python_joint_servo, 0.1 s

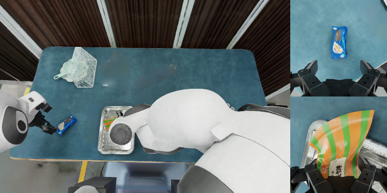R joints 20 25 18 -136 -87 169 142, 363 110 27, 31 13 -94, -87 -36 -33, 71. L joints 17 -11 13 -160 5 150 17, 326 431 130, 0 -1 -100, -59 -80 1, 85. Camera 198 -11 831, 36 2 -93, 3 -100 0
right.servo_j([0.348, 0.444, 0.309, -2.370, -1.520, 2.943, 2.484])
right.gripper.move(0.071)
left.servo_j([0.293, -0.189, 0.234, -2.799, 0.083, 2.610, 0.301])
left.gripper.move(0.085)

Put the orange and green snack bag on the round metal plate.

right.servo_j([0.349, 0.435, 0.309, -2.379, -1.520, 2.935, 2.499])
